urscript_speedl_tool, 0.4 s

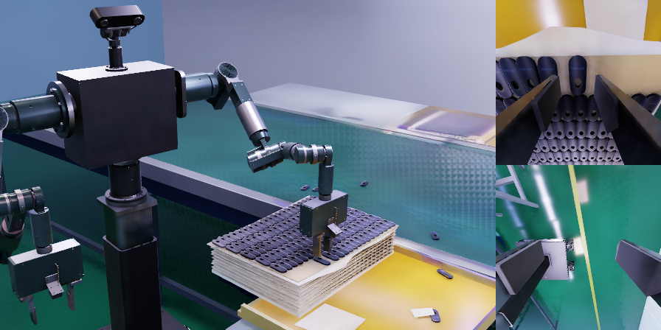R -452 779 1152, 1 100 -1, -78 0 -62, 80. L 207 779 1447, 0 100 0, -72 0 -69, 36. Base. Camera 919, 0 34 94, 100 0 0

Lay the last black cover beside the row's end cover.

speedl(in_tool([0.000, 0.000, 0.000, 0.00, 0.00, 0.00]), a=5) # right
rq_move(0) # right
speedl(in_tool([-0.001, 0.002, -0.017, -0.01, -0.01, 0.00]), a=5) # left
rq_move(144) # left
set_base([0.000, 0.000, 0.000])
